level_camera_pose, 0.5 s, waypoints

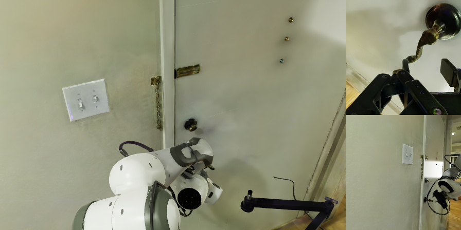R 112 941 870, 19 55 82, -25 -78 58, 46. Camera 1146, 0 60 80, 100 0 0
R528735468519555582475422558046

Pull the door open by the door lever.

R532745481523556579473425561046
